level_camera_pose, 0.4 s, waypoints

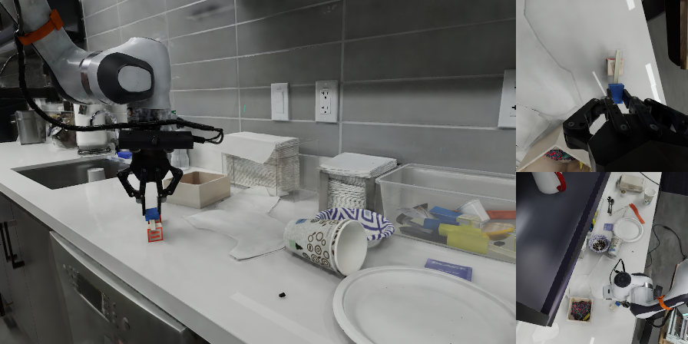R -239 239 714, -7 100 -3, -94 -7 -33, 28. Camera 288, -1 22 97, 100 3 0
R440560428493600497406493467028

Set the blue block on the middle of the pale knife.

R440560428493600497406493467046
